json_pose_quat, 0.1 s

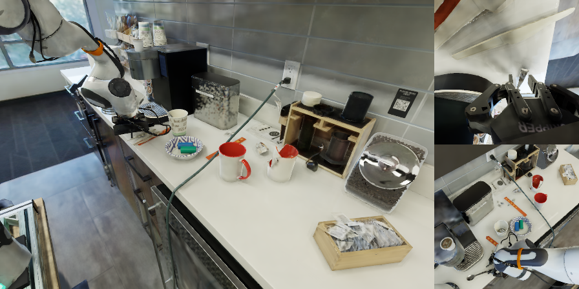R 509 395 23, 20 64 -74, -95 31 1, 36. Camera 242 -586 515, 53 65 -54, 78 -63 1
{"arm": {"position": [0.509, 0.395, 0.023], "rotation": [0.288, -0.547, 0.757, 0.212], "gripper": 0.036}}

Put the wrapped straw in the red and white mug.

{"arm": {"position": [0.508, 0.394, 0.024], "rotation": [0.287, -0.547, 0.757, 0.212]}}
